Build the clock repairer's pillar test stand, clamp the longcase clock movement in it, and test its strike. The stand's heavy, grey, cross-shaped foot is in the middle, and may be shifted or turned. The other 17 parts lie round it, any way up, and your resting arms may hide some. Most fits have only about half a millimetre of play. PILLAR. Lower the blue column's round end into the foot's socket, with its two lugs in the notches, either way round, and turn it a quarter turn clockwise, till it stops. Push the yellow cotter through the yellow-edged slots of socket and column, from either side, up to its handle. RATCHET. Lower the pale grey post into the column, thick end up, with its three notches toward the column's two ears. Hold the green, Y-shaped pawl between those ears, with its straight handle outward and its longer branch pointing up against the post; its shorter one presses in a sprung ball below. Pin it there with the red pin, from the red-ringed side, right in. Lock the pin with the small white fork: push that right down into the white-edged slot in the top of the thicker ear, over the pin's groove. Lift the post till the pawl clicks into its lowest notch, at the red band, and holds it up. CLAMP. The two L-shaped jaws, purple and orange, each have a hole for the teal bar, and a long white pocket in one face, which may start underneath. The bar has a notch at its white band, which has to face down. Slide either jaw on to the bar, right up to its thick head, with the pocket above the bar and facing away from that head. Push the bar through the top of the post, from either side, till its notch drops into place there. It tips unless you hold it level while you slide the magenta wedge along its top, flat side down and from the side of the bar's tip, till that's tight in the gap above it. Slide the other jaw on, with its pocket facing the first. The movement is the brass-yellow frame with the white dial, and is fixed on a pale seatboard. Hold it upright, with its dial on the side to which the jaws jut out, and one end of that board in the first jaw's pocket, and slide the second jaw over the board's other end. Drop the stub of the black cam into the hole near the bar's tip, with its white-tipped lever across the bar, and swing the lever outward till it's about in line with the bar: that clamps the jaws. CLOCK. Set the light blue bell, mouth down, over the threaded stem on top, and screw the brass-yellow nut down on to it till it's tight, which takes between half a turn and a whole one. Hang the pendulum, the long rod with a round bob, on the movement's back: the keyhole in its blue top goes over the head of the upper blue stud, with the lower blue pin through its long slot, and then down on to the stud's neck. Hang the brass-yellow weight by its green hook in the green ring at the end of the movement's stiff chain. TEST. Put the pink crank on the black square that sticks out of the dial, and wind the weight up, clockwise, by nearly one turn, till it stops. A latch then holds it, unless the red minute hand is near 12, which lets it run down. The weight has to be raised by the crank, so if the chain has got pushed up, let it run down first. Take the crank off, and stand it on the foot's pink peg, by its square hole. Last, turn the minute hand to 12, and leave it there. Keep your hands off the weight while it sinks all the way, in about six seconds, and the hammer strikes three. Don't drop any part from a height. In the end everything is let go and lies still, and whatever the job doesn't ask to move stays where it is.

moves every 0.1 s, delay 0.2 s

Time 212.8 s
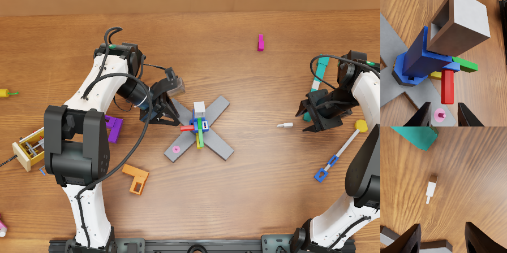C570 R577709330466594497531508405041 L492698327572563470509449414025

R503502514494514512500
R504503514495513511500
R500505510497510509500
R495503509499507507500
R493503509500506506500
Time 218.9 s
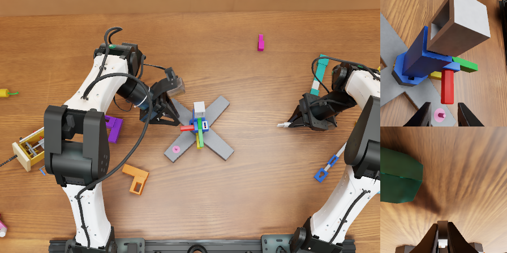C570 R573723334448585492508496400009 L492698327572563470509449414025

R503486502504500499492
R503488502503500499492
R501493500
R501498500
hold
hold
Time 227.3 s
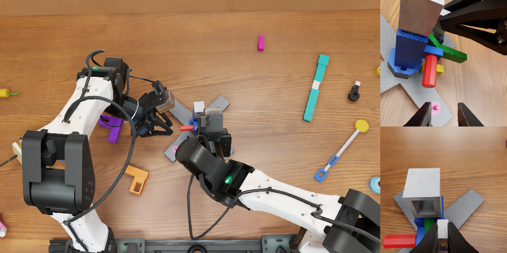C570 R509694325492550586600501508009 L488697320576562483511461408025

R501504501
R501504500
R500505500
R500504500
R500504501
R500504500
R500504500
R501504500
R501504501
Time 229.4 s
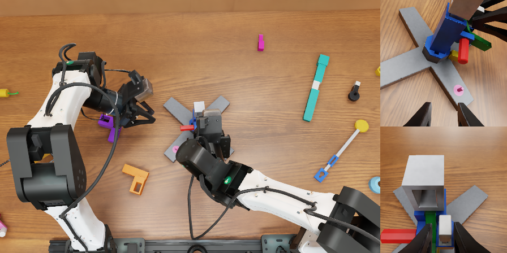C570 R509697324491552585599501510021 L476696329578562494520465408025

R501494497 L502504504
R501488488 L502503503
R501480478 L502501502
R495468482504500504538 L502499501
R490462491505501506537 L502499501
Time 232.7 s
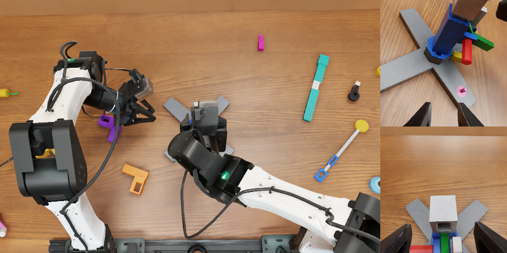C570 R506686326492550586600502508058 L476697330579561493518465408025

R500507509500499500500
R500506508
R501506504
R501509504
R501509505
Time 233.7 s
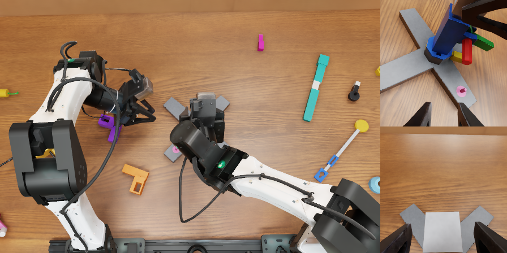C570 R505690333491550586600502509058 L476697330579561493518465408025

hold
hold
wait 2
R500501500500500499460
R500501499500500499460
R500500499500500500464
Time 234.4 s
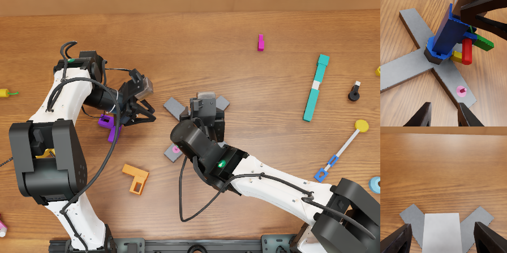C570 R505690333491550586600502509047 L476697330579561493518465408025

R500500500500500500475
R500500500500500500475
R500500499500500500475
R500493499
R500487499
R500480499
R500475499
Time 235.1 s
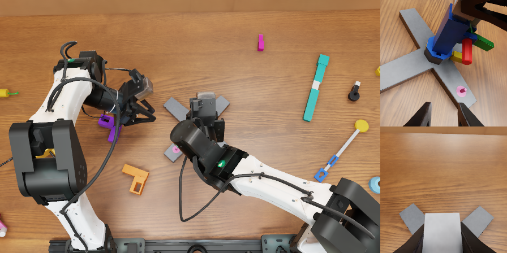C570 R505690333491550586600501510026 L476697330579561493518465408025

R501470498
R501465498503500502490
R501468498504500503490
R501472498504500503490
R501478498504501502490
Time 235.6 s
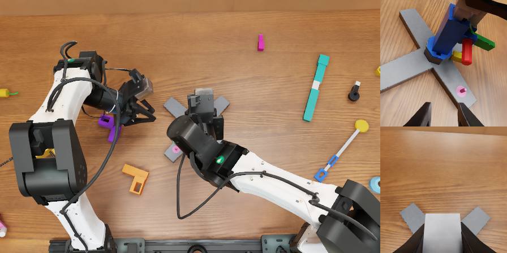C570 R505687333492553585599499510026 L476697330579561493518465408025

R501481499503501502490
R501482499503501502490
R501483499503501502490
R501484499503501502490
R501488500503501502490
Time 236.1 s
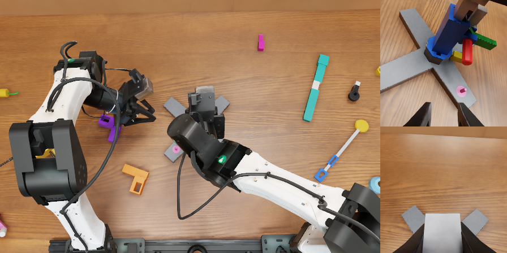C570 R505684333492552585599499510026 L476697330579561493518465408025

R501494500
R501496501
R501497501
R501497501
R501497501
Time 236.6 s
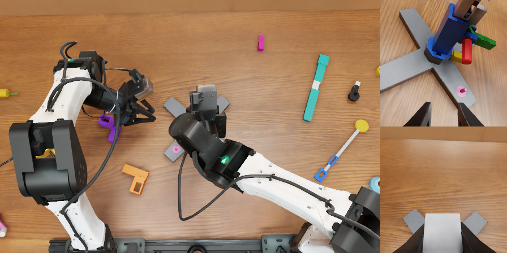C570 R505681333492551586600500510026 L476697330579561493518465408025

R501497501
R501497501
R501497501
R501498501
R501498500
R501498500
R501498500
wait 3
R500501500
R500502501
R500503501501500501516
R499504500500500501516
R499506499499499500513
R498520495494497496500
R495525495492495496500
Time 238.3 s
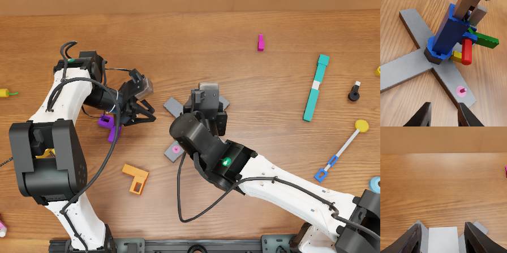C570 R505677334492544589600504507040 L476697330579561493518465408025

R495526494491495496500
R494526494491495496500
R494526494492495496500
R494519490493495497500
R497514486494496497500
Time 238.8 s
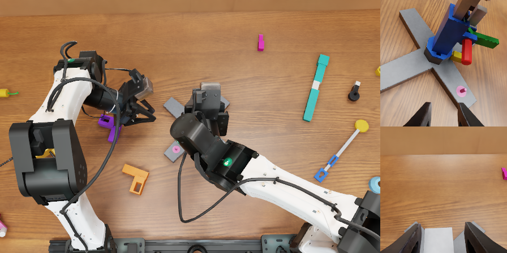C570 R506676334493544589600503506040 L476697330579561493518465408025

R499509489496498498500
R499503488
R501500487
R501497487
R503494488
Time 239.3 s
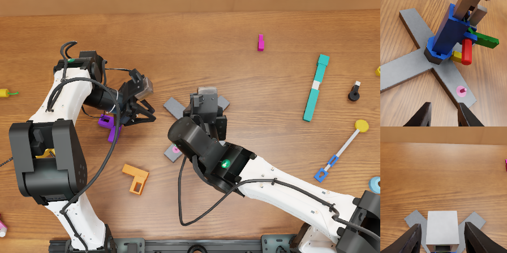C570 R505680331492549587600501509040 L476697330579561493518465408025

R504494489
R505494489
R505494489
R505495492
R504497495
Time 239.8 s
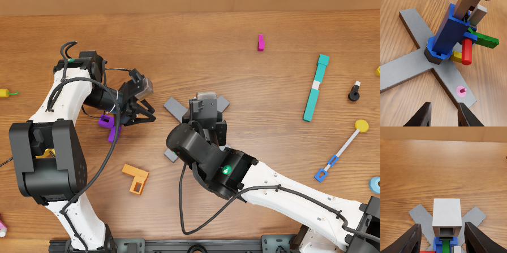C570 R505678327491550586599501510040 L476697330579561493518465408025

R504498497
R504499497
R504499497
R504499497
R504499497
R503500498
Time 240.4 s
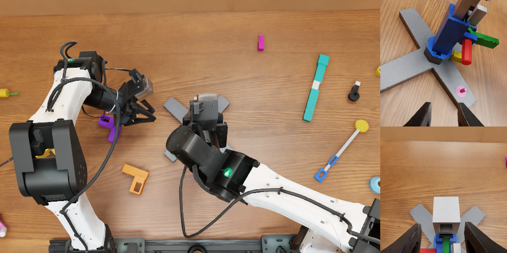C570 R505677326491550586600502510040 L476697330579561493518465408025

hold
hold
hold
hold
hold
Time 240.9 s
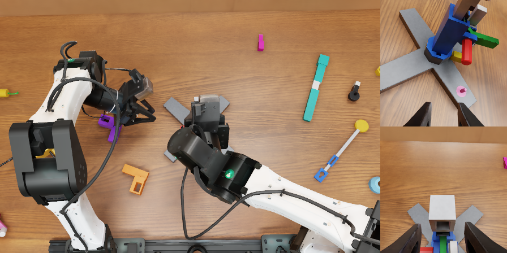C570 R506677325492549587600501509040 L476697330579561493518465408025

L497502498495496502531
L495504496490492504531
L493505494485488505514
L491507491482486506500
L490507489481484507500
L488506489480483507500
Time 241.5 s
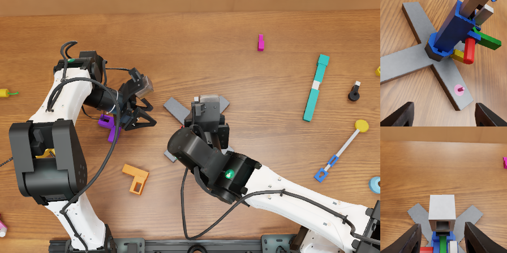C570 R506677325492549587600501509040 L475698330578563492526457413055

L488504489481482508500
L488502489482482508500
L488502488482481508500
L488502489482481508500
L487502489482481508500
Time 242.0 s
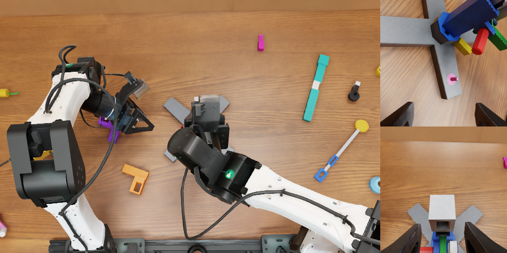C570 R506677325492549587600501509040 L472702326574567490546440435055

L488502489482481508500
L488503488482481508500
L488503488483481508500
L488503488483480508500
L488502488483480508500
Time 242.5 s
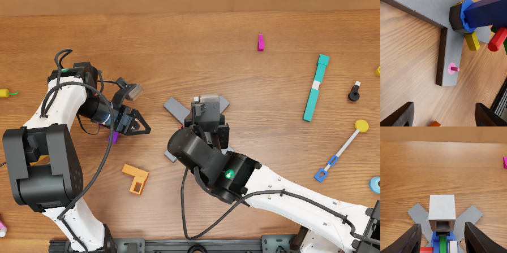C570 R506677325492549587600501509040 L469704322570571489563432463055

L488502488484480509500
L488503488484480509500
L488503488484480509500
L487504488484480509500
L487504488484479509500
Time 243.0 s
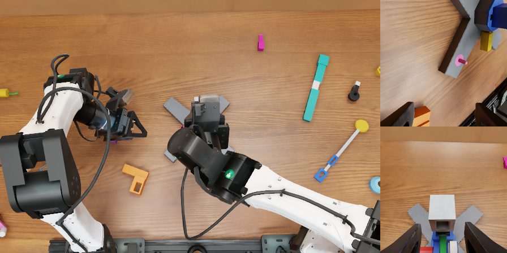C570 R506677325492549587600501509040 L465706318566574488574433496055

L487504487484479509500
L488503487484479509500
L488504487484479509500
L488504487485479510500
L488504487485479510500
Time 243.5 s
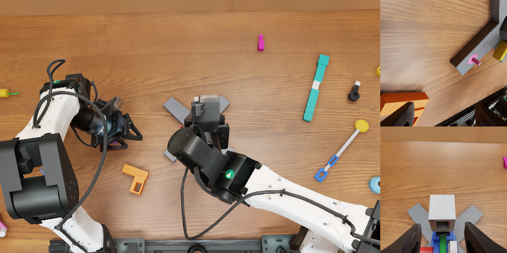C570 R506677325492549587600501509040 L462708314562577486577443528055

L488504487485479510500
L488504487485478510500
L488505486485478510500
L487504486486478510500
L487504486486478511500
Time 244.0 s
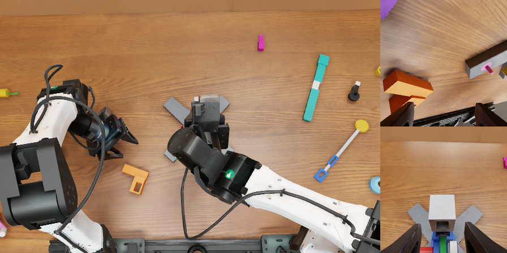C570 R506677325492549587600501509040 L459710310558580484571460558055

L487505486486478511500
L488505486486478511500
L488505485486478511500
L488505485486477511500
L487505485486477511500
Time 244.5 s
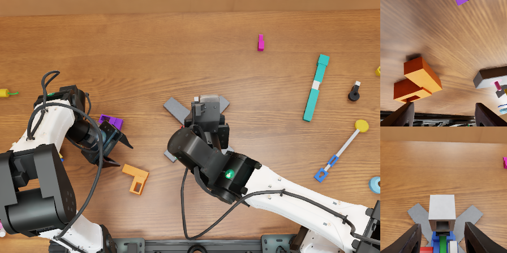C570 R506677325492549587600501509040 L456711305553583483556480580055

L490504489490483509500
L494505491494489507500
L497507493497493505500
L499508492498496504500
L500508492498497504500
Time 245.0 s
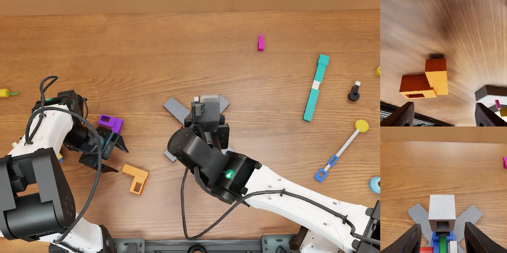C570 R506677325492549587600501509040 L453713302550585482539497592055

L501508492498497504500
L501508492498497504500
L501505492499499503500
L500503493
L500502494
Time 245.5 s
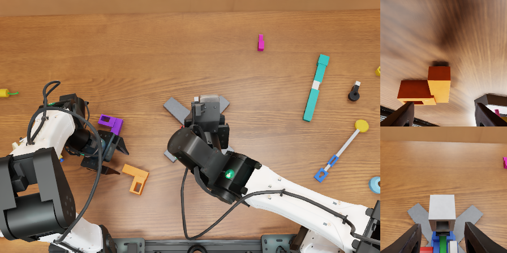C570 R506677325492549587600501509040 L454716301549585482534499594055

L500501495
L500501495
L500501495
L499501496
L499500498
hold
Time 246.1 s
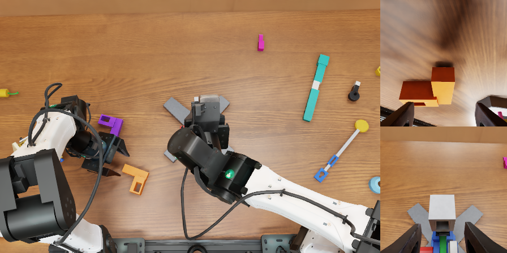C570 R506677325492549587600501509040 L454716300548586482534500594055

hold
hold
hold
L505507499
L509513498
L509512496
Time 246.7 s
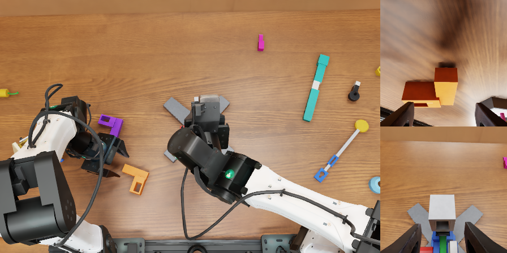C570 R506677325492549587600501509040 L454717300547586483535500594055

L508511495
L507511497
L507511496498499498500
L507510496497499498500
L506508496497499498500
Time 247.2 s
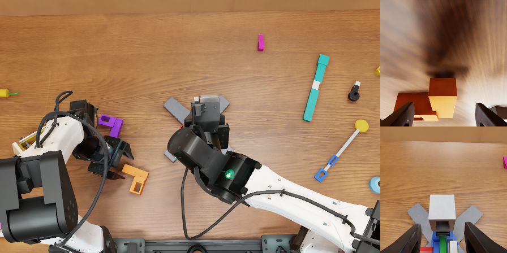C570 R506677325492549587600501509040 L456721299546587484536498593055

L506509496497499498500
L506510495497499498500
L507511495496499497500
L507509495496499497500
L506507496496499497500
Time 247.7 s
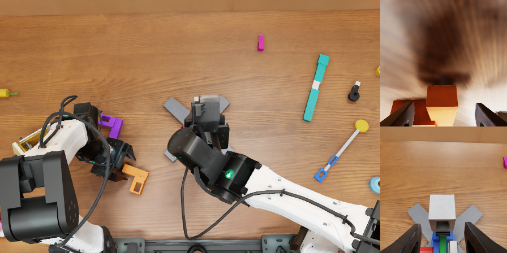C570 R506677325492549587600501509040 L458724299545588485535498594055

L505505496496499497500
L504504497497499497500
L504504497497499497500
L504504497497499497500
L503503498497499498500
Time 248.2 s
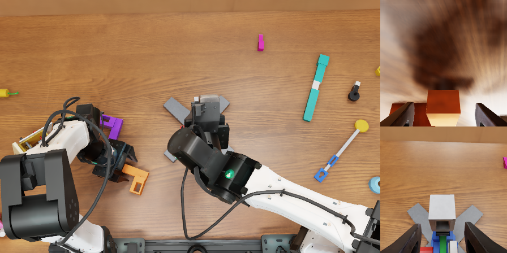C570 R506677325492549587600501509040 L458725298546588484535498594055

L502502499
hold
hold
hold
hold
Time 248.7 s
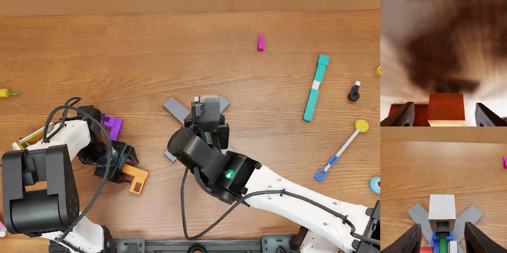C570 R506677325492549587600501509040 L459726298548586483534500594055

L499500501500501500460
L499500501500501500460
L499499502501500500467
L499499503502500500478
L499499502501500500479
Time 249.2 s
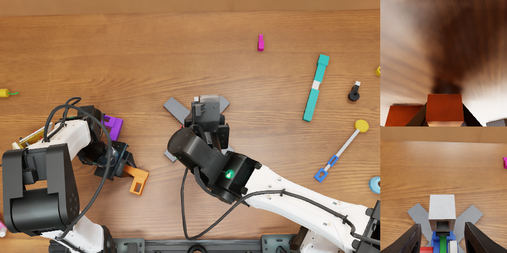C570 R506677325492549587600501509040 L459726297548586482534501594023

L499499501501500500479
L499493501
L499487500500500500490
L499482501
L498477504
L498482507504500501490
L498488507504500501490
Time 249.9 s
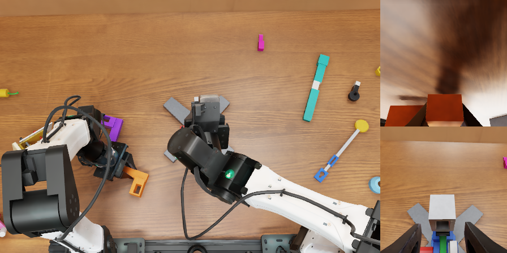C570 R506677325492549587600501509040 L460724296548585479534504594023

L499493505503500500490
L499493503
L499493503
L499494504
L499496503
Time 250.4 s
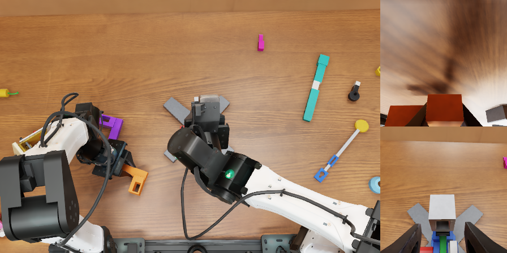C570 R506677325492549587600501509040 L459721297548586481534502594023

hold
hold
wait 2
L502494503504505498490
L504487507508510496490
L507482512513515494490
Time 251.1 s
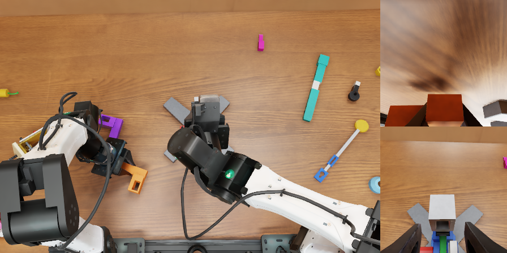C570 R506677325492549587600501509040 L459720298548586482535500594023

L509481514516518493490
L511482514517520492490
L513483514517521492490
L514483515517521492490
L515484516517521492490
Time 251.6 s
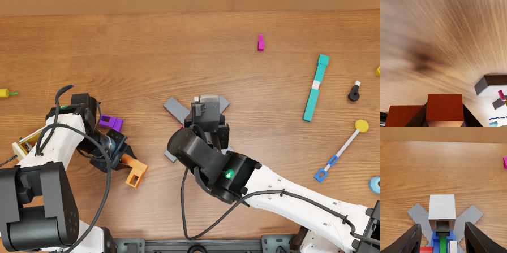C570 R506677325492549587600501509040 L461713302551585487550483585023

L516484517517521492490
L517485518518521492490
L517487519518521492490
L518489519517521492490
L518490521517521493490
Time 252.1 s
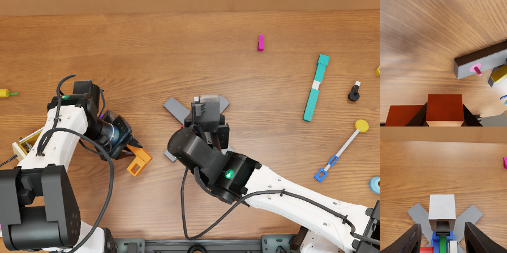C570 R506677325492549587600501509040 L466706310555583493567461563023

L519493522517521493490
L519496521516521493490
L519497521516521493490
L520498523517521493490
L520498524518521493490
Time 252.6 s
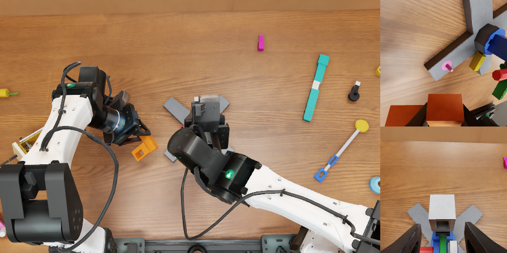C570 R506677325492549587600501509040 L471700318560580497576444534023

L520499524518521493490
L520499524518520493490
L521501524518520493490
L521501523518520493490
L521503523518520494490
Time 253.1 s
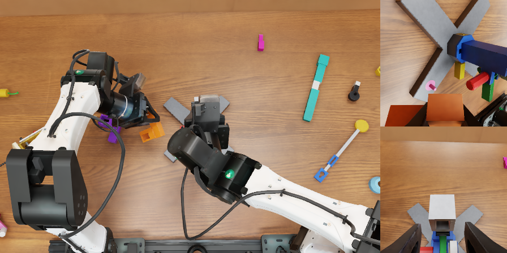C570 R506677325492549587600501509040 L478697328565576501576435500023

L521504522518520494490
L521505522518519494490
L521506522518519494490
L520506522518519494490
L521507522519520493490
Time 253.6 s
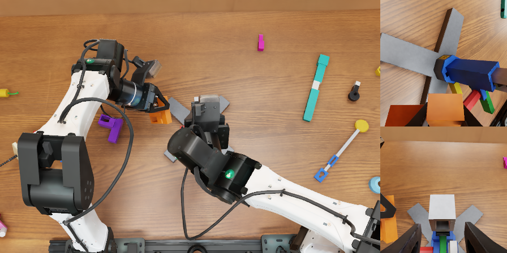C570 R506677325492549587600501509040 L483696336569572503570435469023

L521509522520520493490
L521510521520520493490
L520511520519519494490
L520511519520519494490
L520513518520519494490
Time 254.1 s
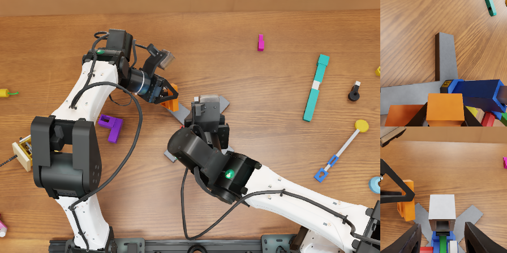C570 R506677325492549587600501509040 L490697346574567505554444437023

L520514517520519493490
L519516517520519493490
L518517516520519493490
L518517515521518493490
L518518514522518493490
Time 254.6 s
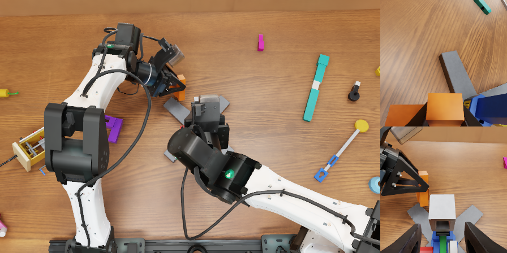C570 R506677325492549587600501509040 L495700354579561505535462415023

L517519512521518493490
L517521511521518494490
L515523509520518494490
L514522507518516494490
L512519504515513494490
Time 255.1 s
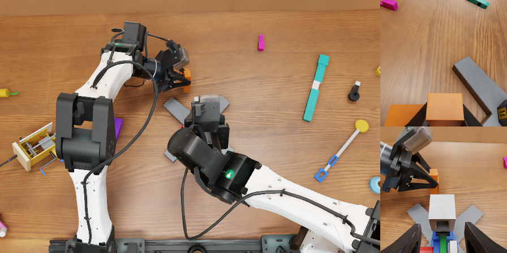C570 R506677325492549587600501509040 L499704361583555505515487402023

L510518501509509495490
L509517499505506496490
L508519499502504497490
L507521497499503497490
L507523495497503498490
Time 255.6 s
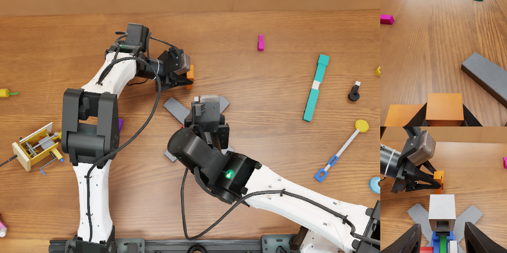C570 R506677325492549587600501509040 L501708363585552505504503400023

L507524494497503498490
L507521495498503498490
L506518495498502498490
L506516495497502498490
L506516493496502498490
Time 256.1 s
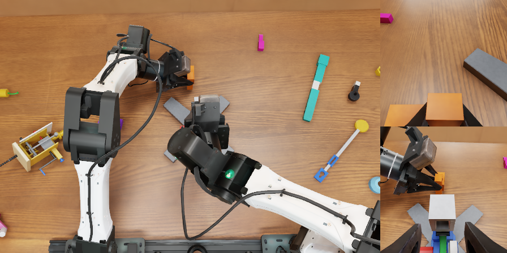C570 R506677325492549587600501509040 L501710364586551505503505400023

L506516493496502498490
L506517493496502498490
L505514494497502498490
L503509495498501499490
L501504497
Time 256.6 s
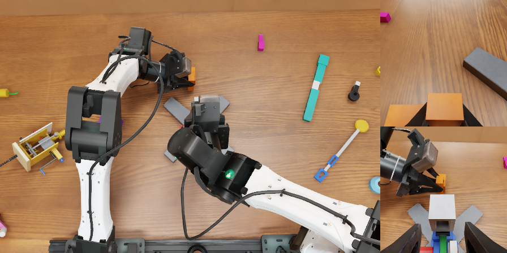C570 R506677325492549587600501509040 L502713363586551503502504400023

L500502498
hold
hold
hold
hold
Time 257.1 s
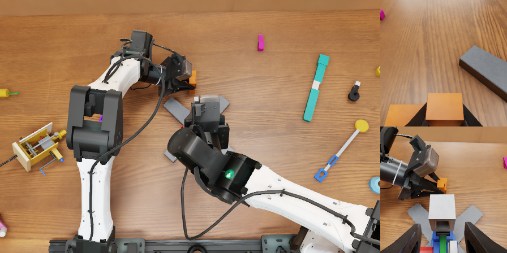C570 R506677325492549587600501509040 L503715362587550502501502400023

L500501501
L500503502
L500505501
L500507501
L500505501
L499504500
L499503500
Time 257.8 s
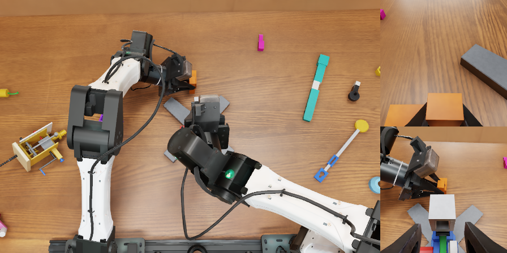C570 R506677325492549587600501509040 L503715363587550503501503400023

L500502500
L499502500
L499502500
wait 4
R510489501498502500515 L500501500500500500522
R520478502495504501515 L500501500500500500522
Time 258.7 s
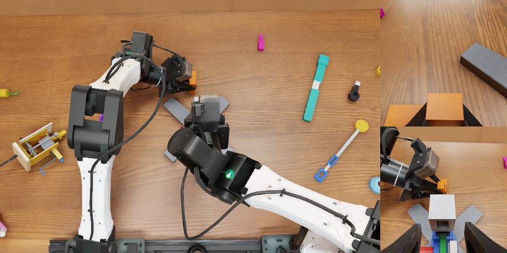C570 R506677325492549587600501509040 L503716362587550502501503400023

R520467505496505504507 L499501500500500500517
R523459512498507508500
R529465513497507507500
R534471513495507506500
R535477513495507506500
